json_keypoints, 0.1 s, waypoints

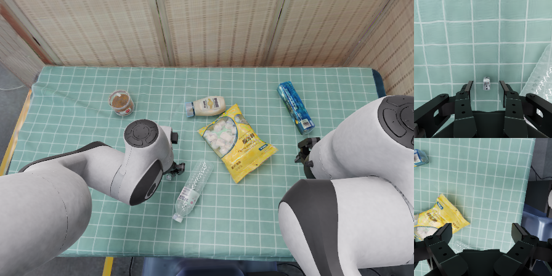R 334 -235 305, 3 -1 -100, -100 -3 -3, 85. L 429 111 66, 0 1 -100, -11 -99 -1, 36. Camera 224 -23 860, 37 0 -93, -5 -100 -2
{"right": {"points": [329.5, -233.3, 425.3, 386.0, -233.3, 307.2, 281.1, -236.3, 303.7]}, "left": {"points": [429.2, 109.5, 186.3, 426.0, 82.9, 66.1, 432.3, 138.7, 66.7]}}

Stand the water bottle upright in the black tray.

{"right": {"points": [335.7, -189.7, 397.1, 396.3, -184.8, 281.1, 293.4, -204.2, 274.0]}, "left": {"points": [420.0, 137.7, 228.2, 416.1, 110.4, 108.1, 423.3, 166.4, 108.3]}}
